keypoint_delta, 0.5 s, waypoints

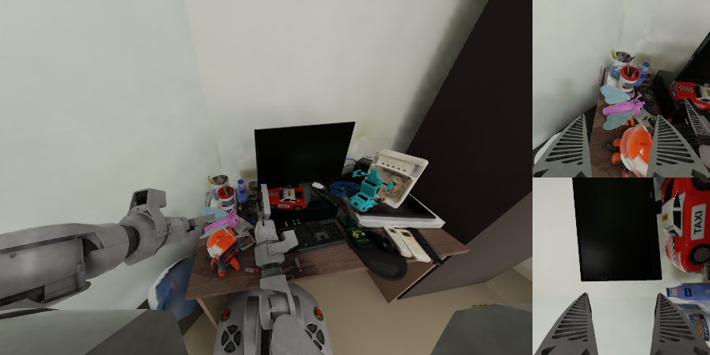R -22 381 451, -15 -33 93, -17 94 31, 119. L -243 393 337, 3 67 75, 97 -19 13, 119. Base. Camera 645, 0 55 84, 100 1 0

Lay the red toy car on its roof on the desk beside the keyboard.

R511602520487531529528545492 L500500500500500500500500500
